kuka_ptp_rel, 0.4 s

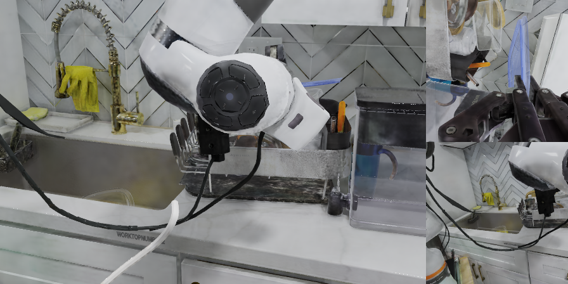R joints -35 1 -7 -121 88 103 -39, 592 -203 288, 77 62 -17, 4 21 98, 9. Camera 76 -760 442, 53 79 -32, 83 -56 0

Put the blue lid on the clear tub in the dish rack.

PTP_REL {A1 3.52, A2 -0.83, A3 3.62, A4 0.30, A5 1.50, A6 8.39, A7 -0.61}
GRIP(0.0)
